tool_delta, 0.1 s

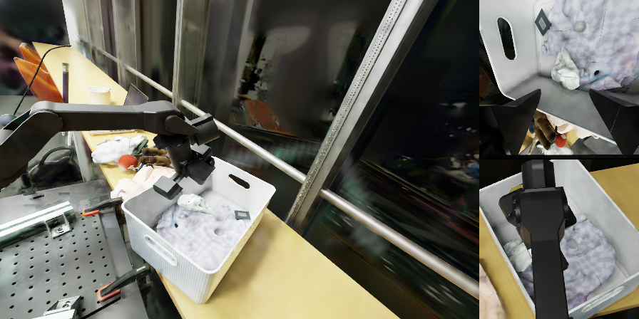R -73 380 480, 18 92 36, -42 40 -82, 80. Camera 545, 11 48 87, 98 -22 0

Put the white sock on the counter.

R500500507499499500499
